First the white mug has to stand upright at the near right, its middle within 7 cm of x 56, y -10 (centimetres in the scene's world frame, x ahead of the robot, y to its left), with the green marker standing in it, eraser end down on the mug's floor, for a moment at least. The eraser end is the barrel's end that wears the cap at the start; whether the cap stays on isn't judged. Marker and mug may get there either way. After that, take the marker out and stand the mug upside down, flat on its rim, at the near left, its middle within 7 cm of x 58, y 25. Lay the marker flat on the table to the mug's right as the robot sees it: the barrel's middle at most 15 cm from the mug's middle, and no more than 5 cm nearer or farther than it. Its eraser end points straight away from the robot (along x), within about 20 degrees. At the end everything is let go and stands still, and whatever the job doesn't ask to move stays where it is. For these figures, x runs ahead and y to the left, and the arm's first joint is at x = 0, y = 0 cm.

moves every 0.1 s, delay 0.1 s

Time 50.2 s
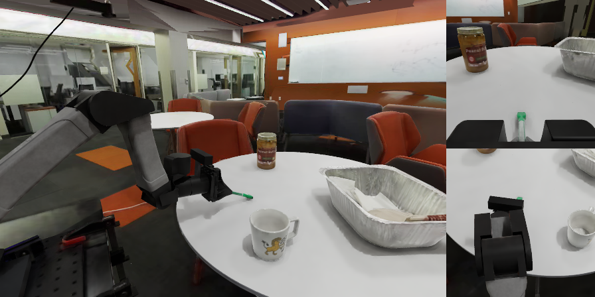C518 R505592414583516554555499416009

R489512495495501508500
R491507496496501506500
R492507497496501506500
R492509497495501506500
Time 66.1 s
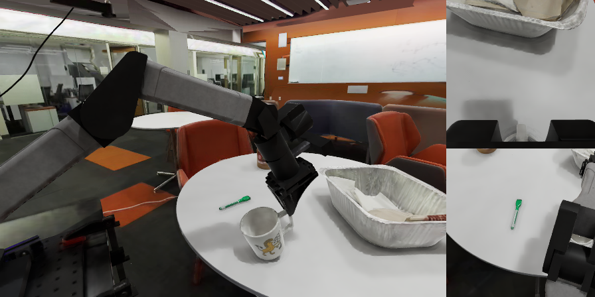C518 R538580365549586513525500403014

R498475503502499496500
R498475503502499496500
R500476503502499496500
R502478504502499496500
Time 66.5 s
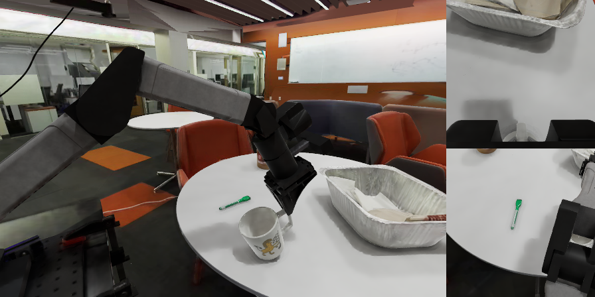C518 R537579364549586513525500403014

R503482504502499496500
R503488504502499497500
R502495503
R502502502
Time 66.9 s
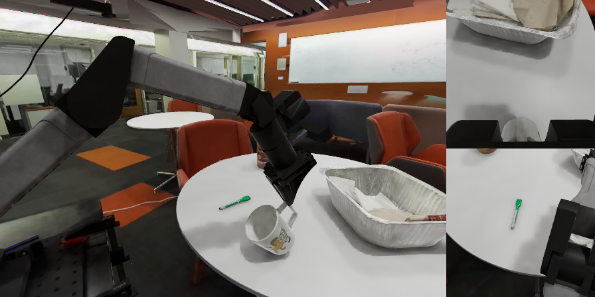C518 R538573365552584514525500403014

R501504501
R501504501
R501504501
R501504500
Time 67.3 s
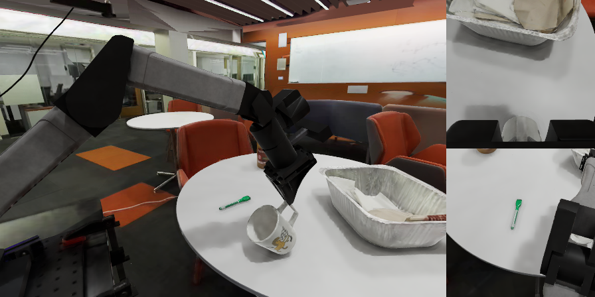C518 R538573365553584514525501403014

R500503500
R500503500
R500503500
R500503500
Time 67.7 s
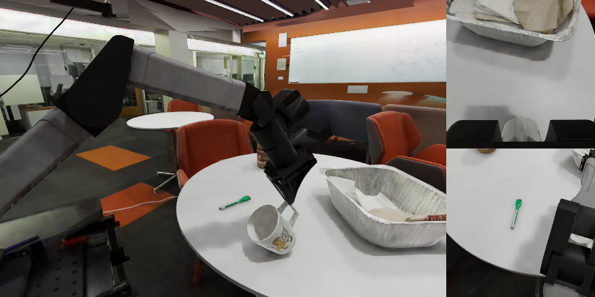C518 R538573365553584514525501403014

R500503500
R500503500
R500503500
R500503500
R500503500
R500503500500500501490
R500503500
R500503500
R500503500
R500503500
R497500500500500498490
R494498500501499496490
R487491501504497490490
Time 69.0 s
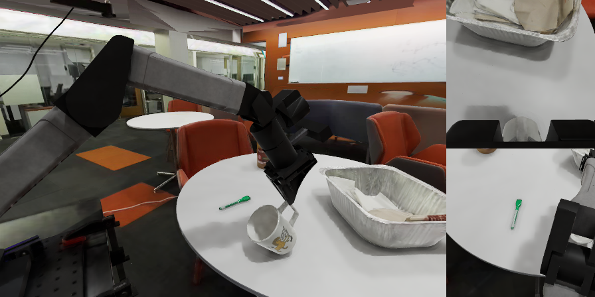C518 R538573365554583515525501403013

R478485502505496486490
R474478504506494481490
R474472508507492478490
R478468511509492474490
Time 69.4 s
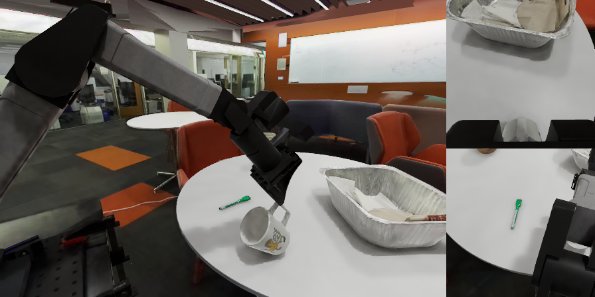C518 R530572364562576520528502404013

R482464512510492471490
R485466513512492469490
R486468515513491467490
R487471516514491466490
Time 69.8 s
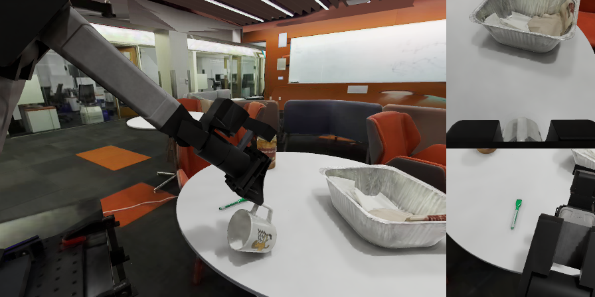C518 R520571364574562528535501406013

R486473518514491466490
R489481518512492471490
R491486515510493476490
R498486513508495481490
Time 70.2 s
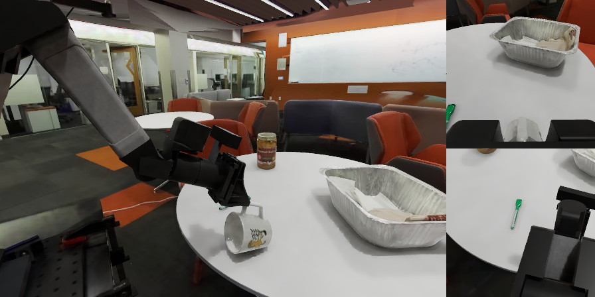C518 R513573366583541538541501409013

R503491509507497485490
R504494505505498489490
R502497504504499491490
R500499502503499493490
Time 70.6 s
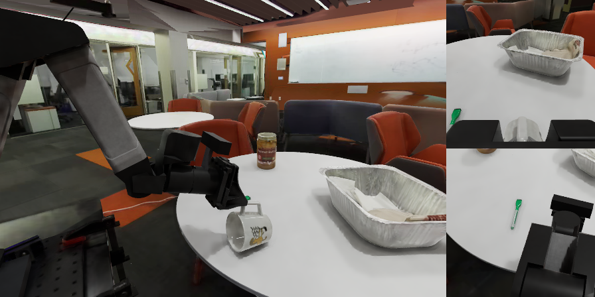C518 R512574368585531542544501410013

R499501501502499494490
R498502501501499495490
R498504500501499496490
R497507500
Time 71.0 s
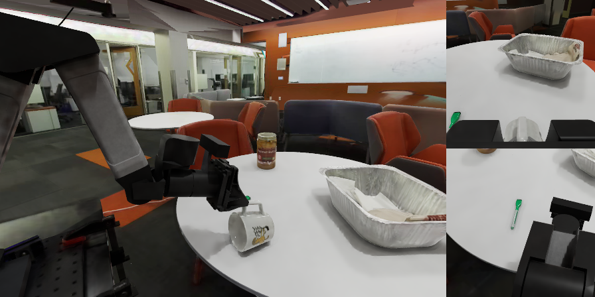C518 R513574369586528542544501410013

R496509499
R495508499
R494508498
R494508498
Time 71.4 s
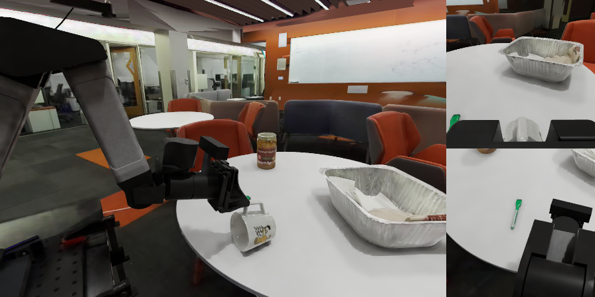C518 R514574369587525543544502410013

R494508498
R494508498
R494508498
R494508498
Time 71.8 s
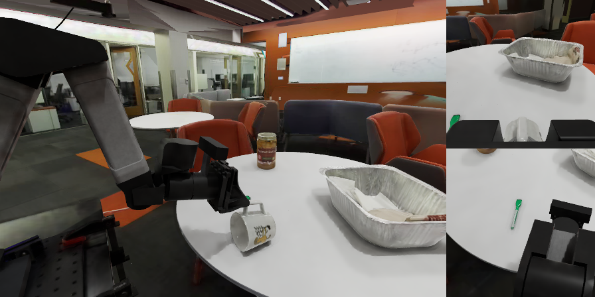C518 R513574369587524543544501410013

R495508498
R496508498498500502490
R496508498498500503490
R497508498498500503490
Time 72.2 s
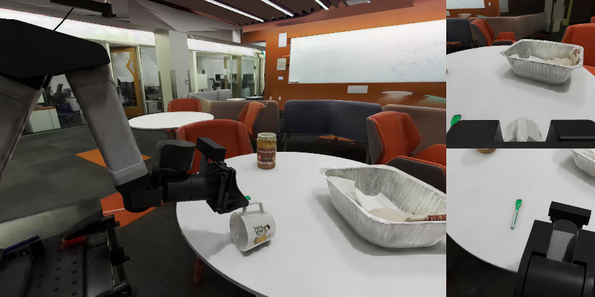C518 R513574369587522544545501411013

R497508498498500503490
R497508498498500503490
R497508498498500503490
R497507498498501503490
R497507498498501503490
R497507498498501503490
R497507498498501503490
R497507498499501503490
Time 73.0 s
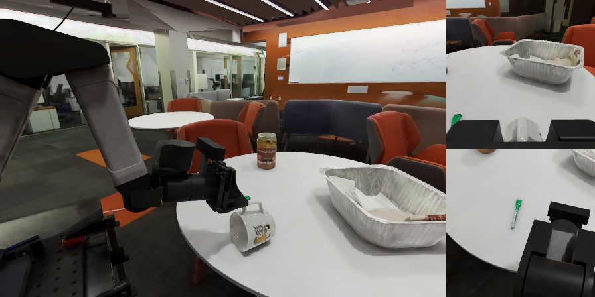C518 R513574369587522544545500411013

R497507498499501503490
R497507498499500503490
R497507498499500503490
R497507498499500503490
R497506498499500503490
R497506498499500503490
R498503499499500503517
R499500499499500503517
R499500499499500503516
R507484503503500496500
R512477506504501494500
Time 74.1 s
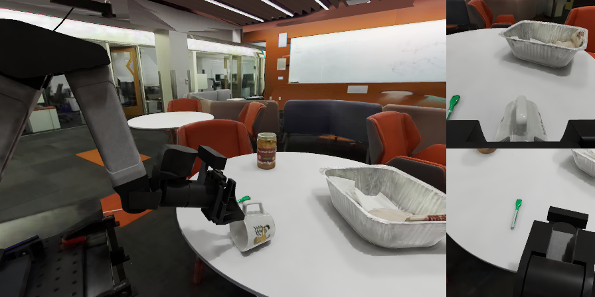C518 R509581367584534542545499411031

R511481506503501497500
R509490505500500503500
R507499504496500510500
R506504503493500516500
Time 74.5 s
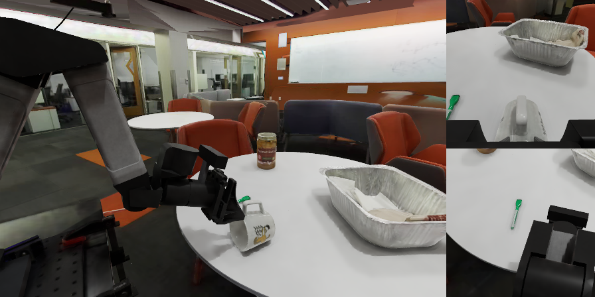C518 R509581367583536542545499411031

R503509501491501521500
R499511499490501524500
R495512497489501526500
R495508498489500527500
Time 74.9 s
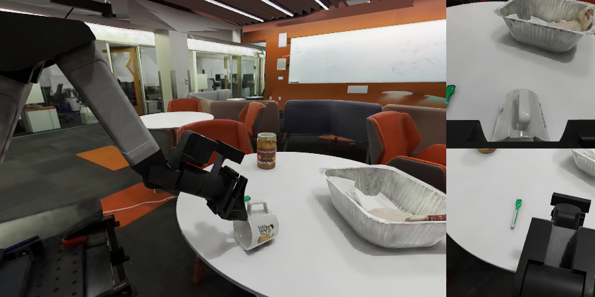C518 R511583368577552537545498411030

R508491504492500521500
R518481510495501517500
R520480511496501516500
R519482511496501516500
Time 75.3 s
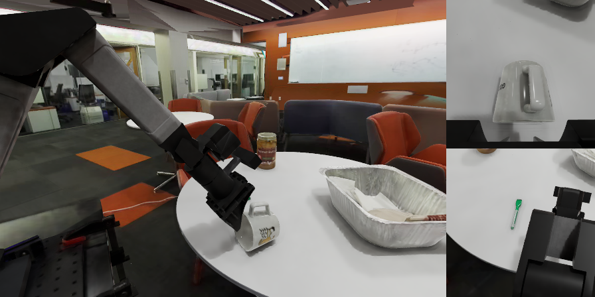C518 R506588366553581524545497411030

R519483510496501515500
R524482513498501511500
R528480515501501506500
R531480516503502502500
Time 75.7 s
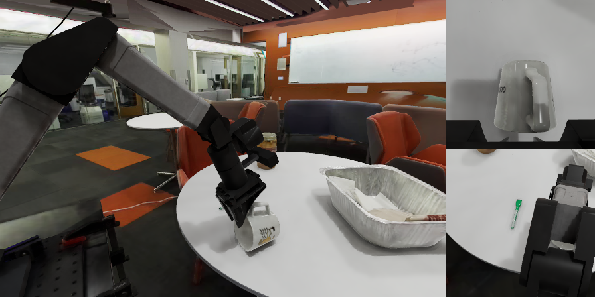C518 R507587367533593515546498411030

R530481515505502498500
R531481516506502495500
R533482516508502493500
R538482519509502491500
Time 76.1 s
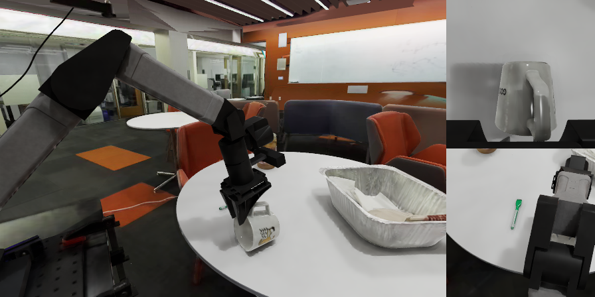C518 R508586367524597510547498412030

R541481520509502489500
R543481521509502489500
R544481521510502487500
R543482521511502486500
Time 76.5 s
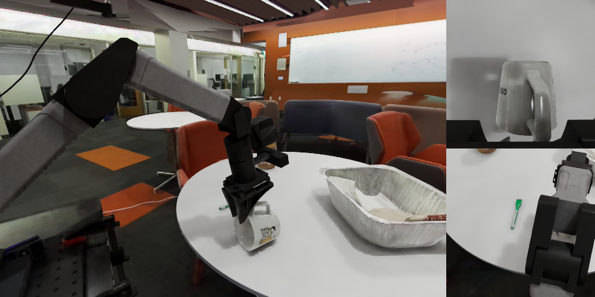C518 R508585368520598508547498412030

R540484519511502486500
R539484519511502486500
R539484519511502486500
R539484519511502486500
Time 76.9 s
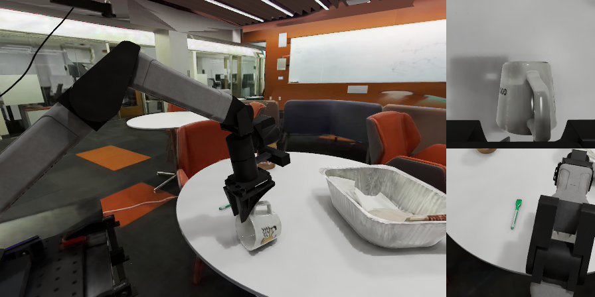C518 R509585368519598508547498412030

R539484519511502486500
R538485518510502486500
R533487516509502487500
R528492514507501488500
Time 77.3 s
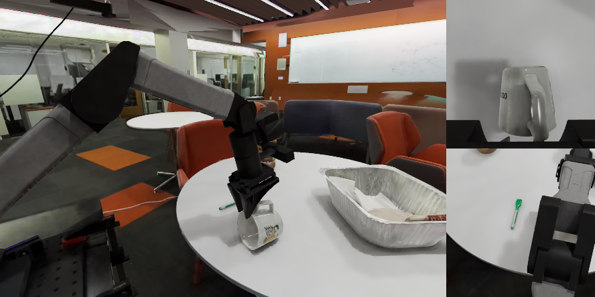C518 R513583369522597511545500411030

R522495512506500490500
R518496511505500491500
R514497508504500493500
R510498506502500495500
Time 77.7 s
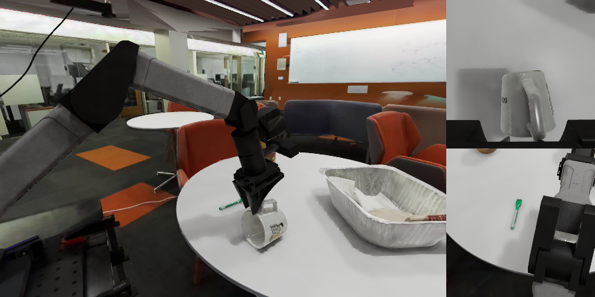C518 R517582372528595515545501411030

R505499503
hold
hold
R498501499
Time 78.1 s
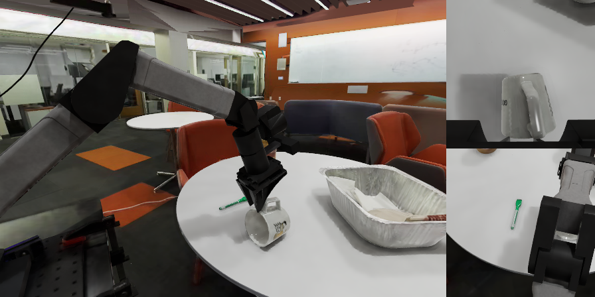C518 R519581373532593517545501411030

R498501498
R498501498
R498501498
R498501498
R498501498
R498501498
R498501498
R498501498
R500498493500500501521
R502496488500500501521
R504494487502498500513
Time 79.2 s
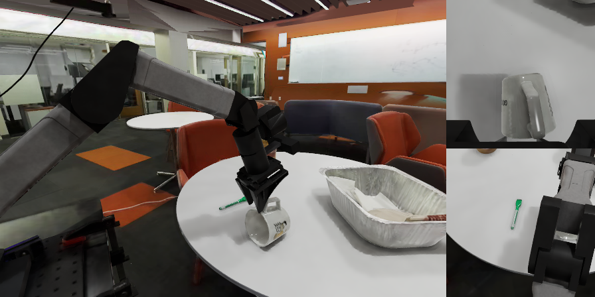C518 R520581373532593517545501411047

R506493485504496499500
R510493494508492497500
R513491505511489495500
R520487516512489493495
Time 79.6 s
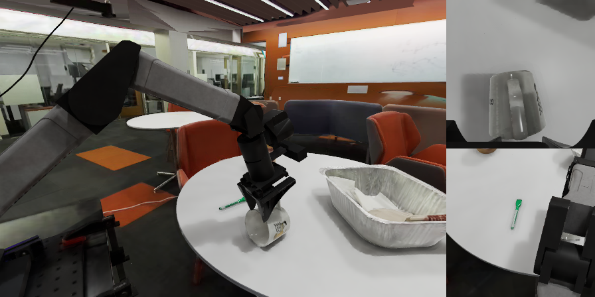C518 R521583368530593519545504411052

R523488519511489492495
R523490518510491494500
R524493516508492494500
R516498510506494496500
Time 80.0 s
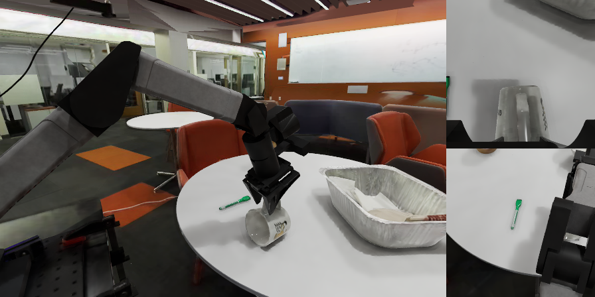C518 R526581373533590530551509414046

R511501506503495498495
R509502506503496499495
R511502506502496499500
R510502506502496500500
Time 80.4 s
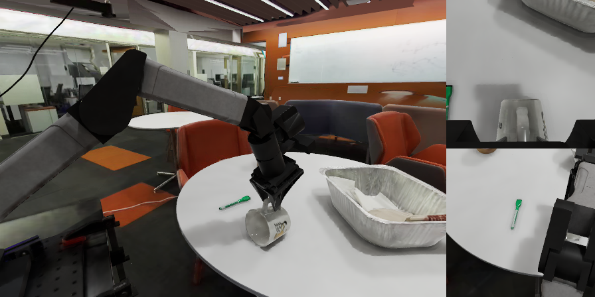C518 R530581375535588533552511416039

R509502505501496500500
R504502502501496501500
R498503499500496503500
R495503498500496503500
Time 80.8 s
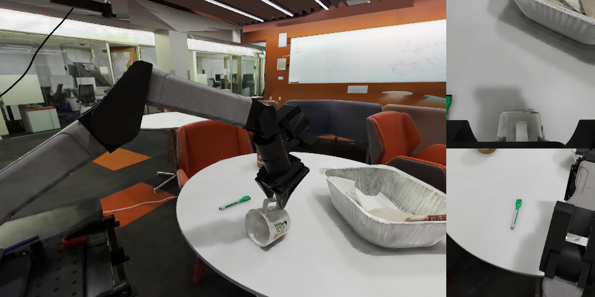C518 R534581377537586535553511416041

R496502498499497503500
R496502497499497503500
R496502497499497503500
R496503497500497502500
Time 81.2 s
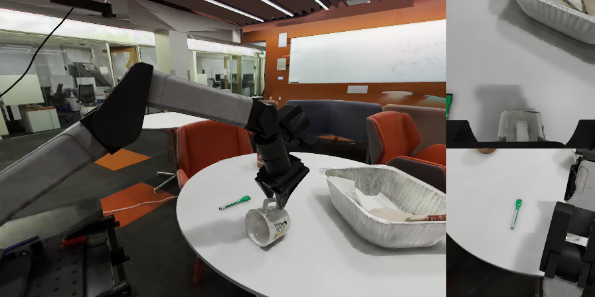C518 R534581377536586535554511417041

R497502498
R498502499
R498502500
R498502500
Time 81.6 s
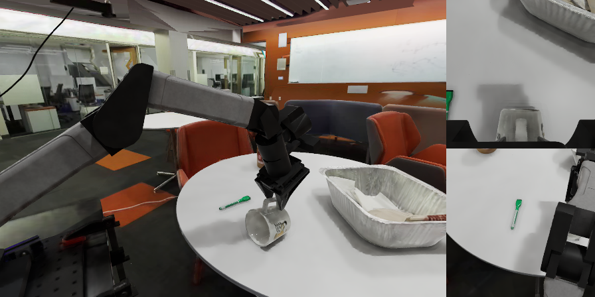C518 R533581376534587536556512418041

R498501500
R499502500
R499502500
R499502500
R499502500
R499502500
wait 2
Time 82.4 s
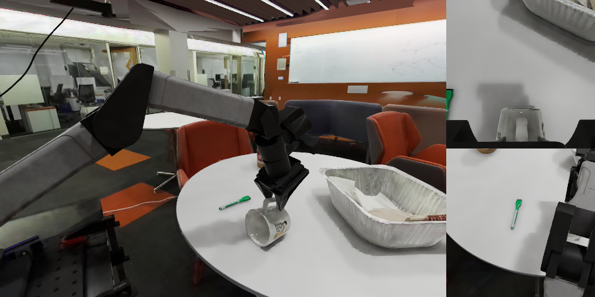C518 R533582376534587536556512418041

hold
hold
R501499501500501500460
R501499501500501500460
R501499501500501500472
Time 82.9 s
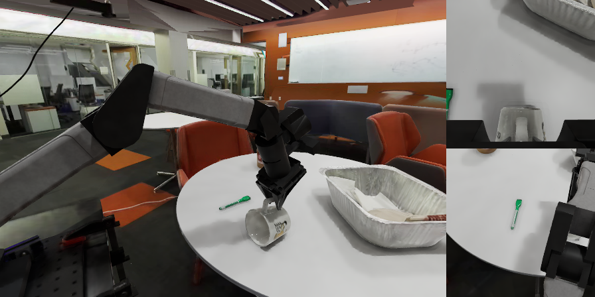C518 R533582376534587536556512418020

R501499500500501500487
R501499500500501500487
R501499500500501500487
R500492499499500499490
R499485498498500498490
R497469498498500494490
R495452496497500491490
R490434501499499485490
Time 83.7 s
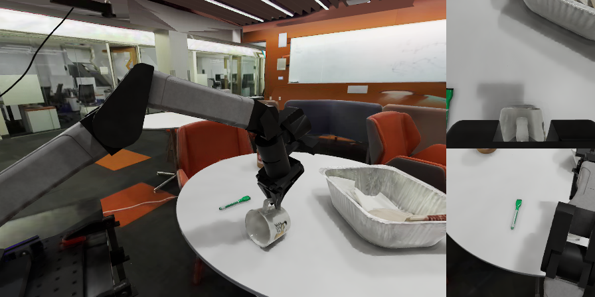C518 R532582376533587535556512418013

R491417509503498479490
R501418514505498477490
R517422519508498476490
R527435517508499477490
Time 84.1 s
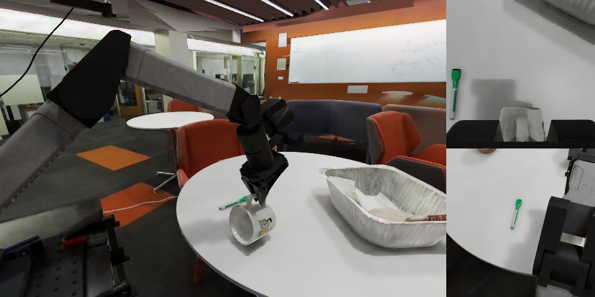C518 R522575374533589532557508418013

R517438522511499475490
R503434529513498472490
R502433528512498475490
R512430529512499476490
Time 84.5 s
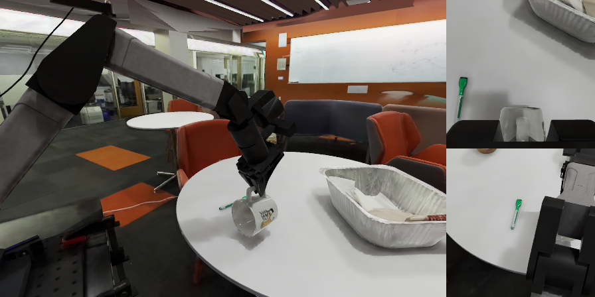C518 R521573377541585535559505419013

R525431525512500477490
R518436528515501476490
R506439534516501475490
R500440540518500474490
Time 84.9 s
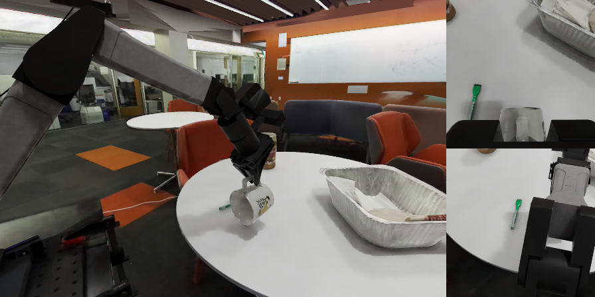C518 R520569383547579540561503421013

R504438539516500476490
R514435532516500478490
R523433520514502480490
R517433524516502477490
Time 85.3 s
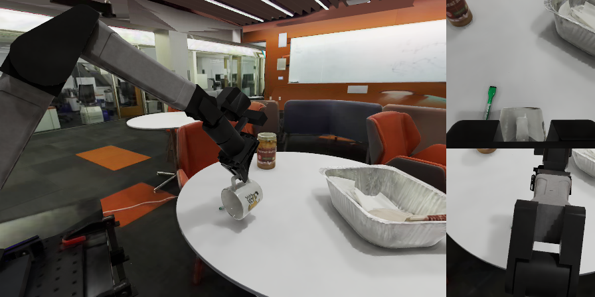C518 R514570391550574545564503423013

R508435534518502475490
R500435543521501473490
R503434542520500475490
R509431534518500478490
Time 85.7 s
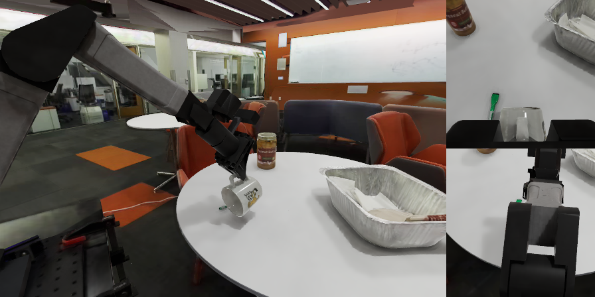C518 R511570396555568548564501423013

R519428522517502480490
R524428513515504481490
R523431509514504483490
R514432521517503480490
